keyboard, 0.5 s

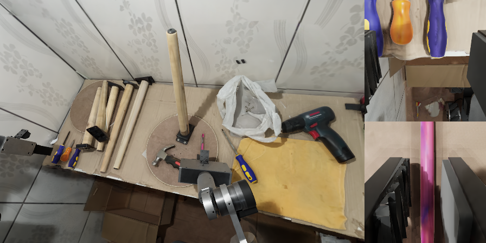R -69 647 132, -13 87 48, 97 21 -11, 17. L -635 518 166, 2 100 9, 98 0 -22, 50. Camera 681, -19 90 40, 98 21 0

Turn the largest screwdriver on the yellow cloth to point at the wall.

R> d58 r60 s13 k1 q9 l4 z10
